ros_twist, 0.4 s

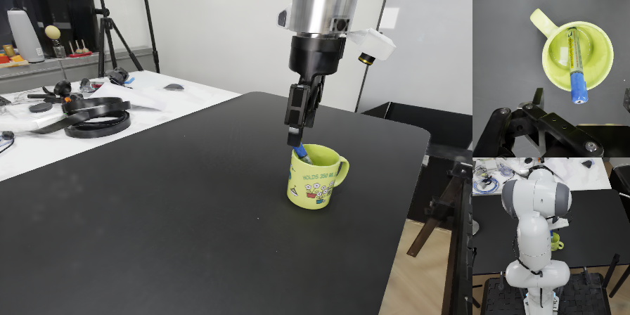R 422 -76 127, 0 0 -100, -21 98 0, 88. Camera 250 323 323, 54 -67 -50, -77 -64 2

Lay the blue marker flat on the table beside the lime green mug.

twist: {linear: {x: 0.000, y: -0.001, z: -0.022}, angular: {x: 0.00, y: 0.00, z: 0.01}}
gripper: {position: 0.084}
